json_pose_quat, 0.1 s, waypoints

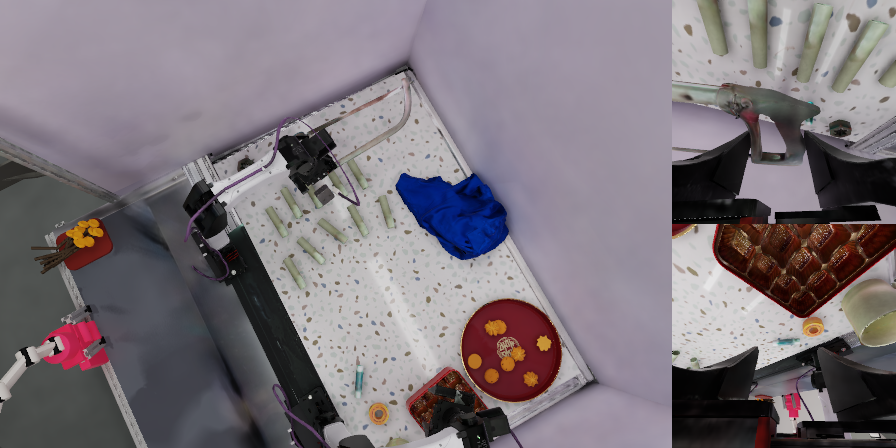R 279 -391 164, -2 1 -100, -70 -71 1, 84. L 359 363 142, 18 2 -98, -98 -10 -18, 72. Camera 219 -13 1434, 9 13 -99, 84 -54 0
{"right": {"position": [0.279, -0.391, 0.164], "rotation": [0.001, -0.925, 0.380, 0.011], "gripper": 0.084}, "left": {"position": [0.359, 0.363, 0.142], "rotation": [0.069, -0.739, 0.667, -0.060], "gripper": 0.072}}

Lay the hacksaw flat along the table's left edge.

{"right": {"position": [0.279, -0.390, 0.164], "rotation": [0.002, -0.927, 0.374, 0.008]}, "left": {"position": [0.408, 0.418, 0.120], "rotation": [0.079, -0.731, 0.676, -0.056], "gripper": 0.031}}
